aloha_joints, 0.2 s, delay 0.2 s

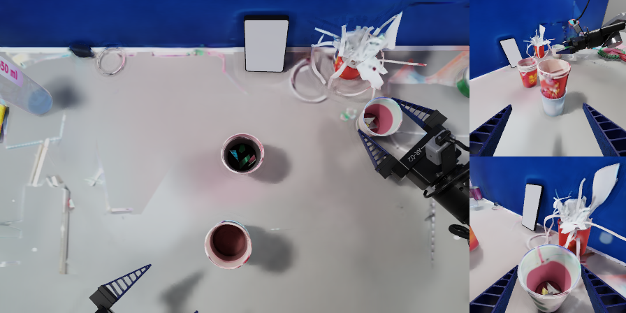R joints -21 -50 42 -56 1 -46 -45, 457 -255 66, 72 67 -21, 68 -73 0, 86. L joints 34 66 -47 -126 40 -32 120, 160 113 157, 71 -68 -20, -69 -72 0, 102. Camera 299 5 857, 11 1 -99, 0 -100 -1
[0.588, 1.148, -0.818, -2.201, 0.693, -0.562, 2.088, 0.99, -0.367, -0.874, 0.729, -0.969, 0.017, -0.794, -0.788, 0.83]

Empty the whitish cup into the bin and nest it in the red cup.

[0.589, 1.148, -0.818, -2.201, 0.693, -0.562, 2.088, 1.00, -0.368, -0.873, 0.729, -0.966, 0.017, -0.795, -0.788, 0.65]
